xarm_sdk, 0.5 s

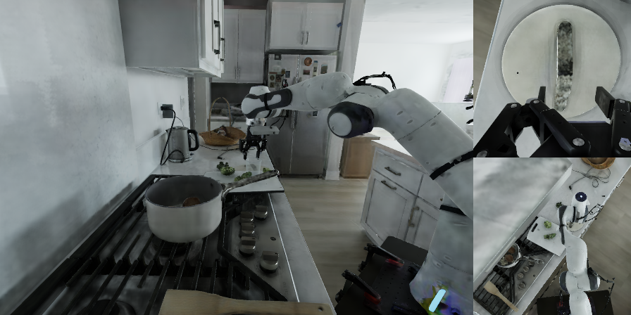R 782 -74 80, 7 0 -100, 36 93 3, 65. Camera 50 744 421, 68 -67 -30, -69 -72 2
arm.set_servo_cartesian([782.2, -73.9, 79.8, 178.2, 3.8, 158.5])
arm.set_gripper_position(633)

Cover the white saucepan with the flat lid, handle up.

arm.set_servo_cartesian([781.6, -74.9, 80.7, 178.6, 3.7, 158.6])
arm.set_gripper_position(634)
